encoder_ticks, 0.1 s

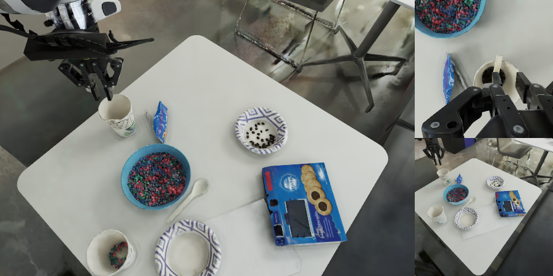R joints 11 38 16 -78 -16 99 -13, 608 232 194, -21 -21 -95, -68 74 -1, 26. Camera 481 -197 702, 35 30 -89, 65 -76 0
2177,2484,2234,1160,1868,3178,1899,26

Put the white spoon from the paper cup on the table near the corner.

2175,2481,2234,1154,1868,3182,1899,26
